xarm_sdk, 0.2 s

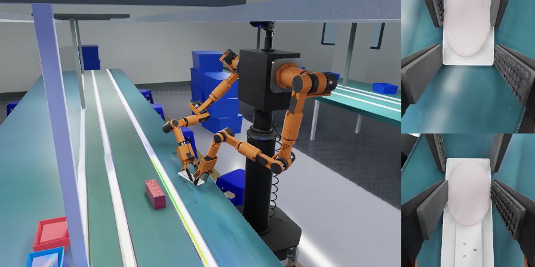R 364 -68 22, -19 54 -82, 94 34 0, 46. L 349 -30 13, 15 -40 -90, -94 -33 0, 55. Camera 850 1348 827, -32 -88 -34, -94 34 0
right.set_servo_cartesian([364.5, -68.1, 22.1, 179.9, -34.7, 109.7])
right.set_gripper_position(537)
left.set_servo_cartesian([349.5, -30.1, 12.5, -179.7, -25.3, -70.6])
left.set_gripper_position(643)

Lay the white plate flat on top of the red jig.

right.set_servo_cartesian([370.3, -83.6, 21.0, 180.1, -33.8, 110.0])
right.set_gripper_position(470)
left.set_gripper_position(509)
